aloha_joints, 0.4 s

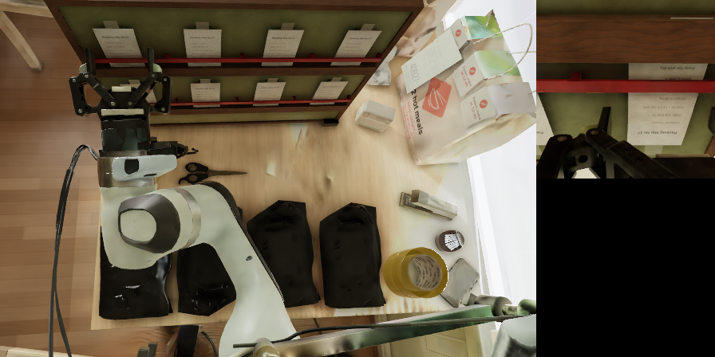R joints 29 99 78 -103 127 139 129, 800 102 343, 92 21 32, -22 98 -1, 88. Camera 469 -108 899, 28 -9 -96, 14 -98 13
[0.511, 1.730, 1.358, -1.795, 2.217, 2.421, 2.251, 1.00]

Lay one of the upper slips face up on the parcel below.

[0.511, 1.730, 1.358, -1.790, 2.217, 2.431, 2.268, 1.00]
